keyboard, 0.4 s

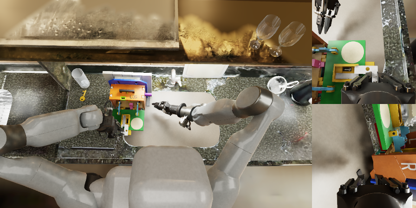R 7 1147 396, -76 54 35, -47 -84 28, 27. L -153 1082 222, 37 93 -1, -4 0 -100, 14. Camera 1217, 1 94 33, 100 -1 0

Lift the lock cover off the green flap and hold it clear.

L> s7 x14
